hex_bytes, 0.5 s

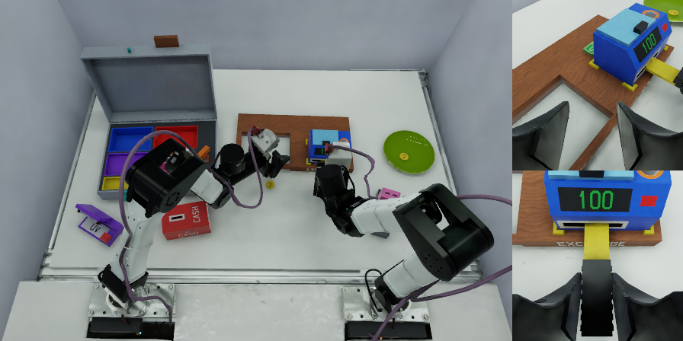R 199 917 489, 6 50 86, 100 -2 -5, 30. L 71 894 563, 79 9 60, 61 0 -79, 50. Camera 976, 0 87 49, 100 0 0

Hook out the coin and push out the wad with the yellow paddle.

6AB80C5B67FD7F6801D038008008008008008006F2
